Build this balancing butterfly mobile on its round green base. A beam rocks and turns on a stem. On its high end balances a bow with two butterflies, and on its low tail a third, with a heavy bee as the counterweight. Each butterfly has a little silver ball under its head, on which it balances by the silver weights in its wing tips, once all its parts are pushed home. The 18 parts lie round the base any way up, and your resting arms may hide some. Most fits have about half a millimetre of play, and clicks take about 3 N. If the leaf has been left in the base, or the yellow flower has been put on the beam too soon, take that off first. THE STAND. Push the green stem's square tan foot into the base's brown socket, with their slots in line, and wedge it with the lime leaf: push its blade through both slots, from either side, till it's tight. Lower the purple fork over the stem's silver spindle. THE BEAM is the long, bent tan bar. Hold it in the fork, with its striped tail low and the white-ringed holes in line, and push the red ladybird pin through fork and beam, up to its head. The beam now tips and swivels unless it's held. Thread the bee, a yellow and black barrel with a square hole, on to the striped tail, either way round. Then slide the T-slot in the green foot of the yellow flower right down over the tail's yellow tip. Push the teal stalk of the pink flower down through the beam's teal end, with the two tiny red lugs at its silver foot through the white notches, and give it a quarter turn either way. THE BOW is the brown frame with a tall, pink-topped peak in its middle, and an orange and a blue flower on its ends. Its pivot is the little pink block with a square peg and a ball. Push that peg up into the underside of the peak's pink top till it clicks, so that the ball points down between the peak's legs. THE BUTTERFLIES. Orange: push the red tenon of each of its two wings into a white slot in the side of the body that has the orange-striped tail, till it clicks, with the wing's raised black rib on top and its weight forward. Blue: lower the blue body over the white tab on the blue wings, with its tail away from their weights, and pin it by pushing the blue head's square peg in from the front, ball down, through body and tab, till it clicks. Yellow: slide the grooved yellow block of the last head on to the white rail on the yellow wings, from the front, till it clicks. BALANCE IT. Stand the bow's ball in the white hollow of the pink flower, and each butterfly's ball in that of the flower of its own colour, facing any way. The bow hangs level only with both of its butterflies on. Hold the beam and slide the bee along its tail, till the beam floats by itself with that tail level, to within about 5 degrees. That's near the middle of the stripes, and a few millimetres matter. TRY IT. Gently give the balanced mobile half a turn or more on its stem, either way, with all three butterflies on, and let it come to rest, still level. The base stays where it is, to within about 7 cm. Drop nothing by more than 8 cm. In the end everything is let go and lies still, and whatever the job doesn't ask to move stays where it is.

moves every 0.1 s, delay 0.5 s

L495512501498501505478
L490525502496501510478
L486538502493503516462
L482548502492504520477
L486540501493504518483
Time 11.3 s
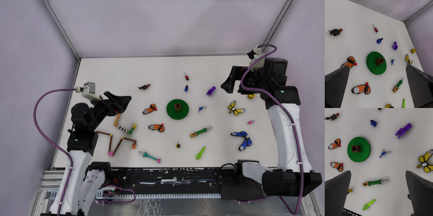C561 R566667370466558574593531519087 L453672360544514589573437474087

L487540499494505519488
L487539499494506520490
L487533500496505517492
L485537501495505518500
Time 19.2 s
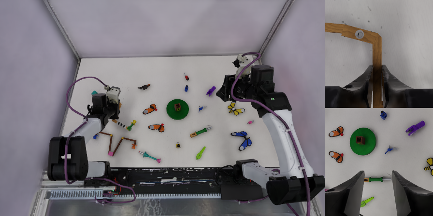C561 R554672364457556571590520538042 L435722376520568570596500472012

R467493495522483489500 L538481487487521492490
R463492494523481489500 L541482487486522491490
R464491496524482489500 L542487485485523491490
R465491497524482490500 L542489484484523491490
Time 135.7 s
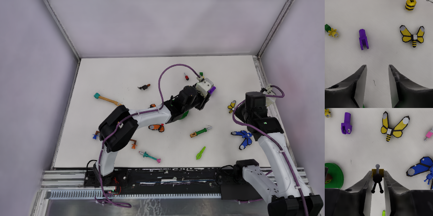C561 R585694358522569569573536442017 L548703379573531561564500423033

R498486510503496503490 L528517493503502497500
R495488508503496502490 L538518490504502495500
R495487508504496501490 L544513489506502492500
R497487509504497501490 L534497495506501491500
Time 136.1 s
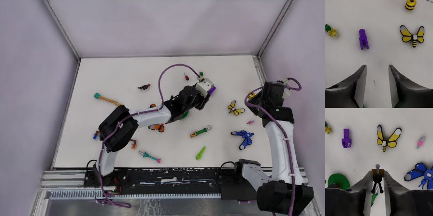C561 R594688362523572566565539435017 L548704379573532561564500423033

R497487509505497500490 L532494496507500489500
R498487509505498500490 L532493497507499489500
R499488509504498500490 L538498494507499488500
R499491508504499500490 L531500493506500490500
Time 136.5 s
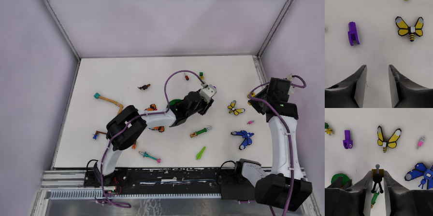C561 R593689362520573565565540436017 L557717374575534557561501420033

R499495506 L529503489505500491500
R500498503 L526499491505500490500
R500499502 L526494494505499489500
L524495493504499490500
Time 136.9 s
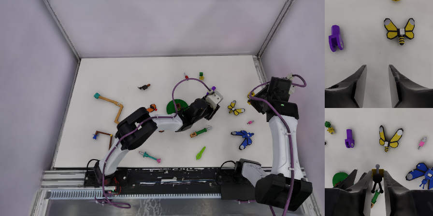C561 R593687363519572567566541437017 L563721373576528558560502420033

L520493494504499491500
L518489501503499491500
R500502499 L516487507503498492500
R500502498 L514486510502498493500
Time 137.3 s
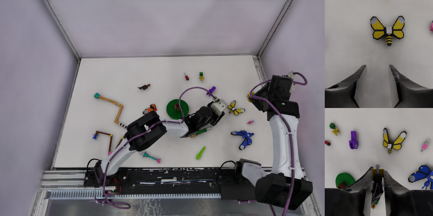C561 R593685364518571568567542439017 L571729368579525557558502419033

R500502498 L512488510502498494500
R500502498 L511490510501498494500
R500502498 L511492509501498495500
R499502498 L510493509501498495500
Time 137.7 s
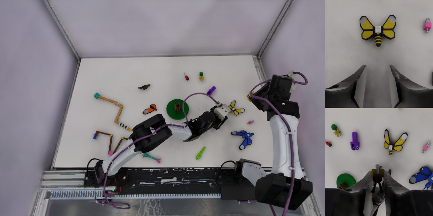C561 R593685364518570569567543439017 L575731366580522556557502418033

R499502498 L508492507501499496500
R500502498 L506491506501499496500
R500502498 L504489505501499496500
L504489504501499496500
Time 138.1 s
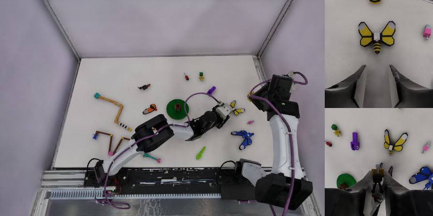C561 R593685364519570569567543439017 L577731368580520557557501418033

L504489504501499496500
L504489504501499496500
L503490504501499497500
L502492504500499497500
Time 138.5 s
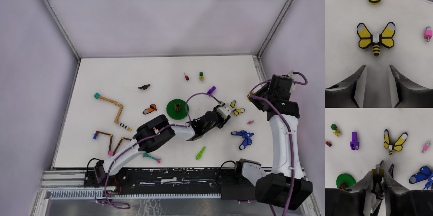C561 R593685364518570569567543439017 L578732368580519557557501418033

L501495503
L500498502
L499499502
L499500502
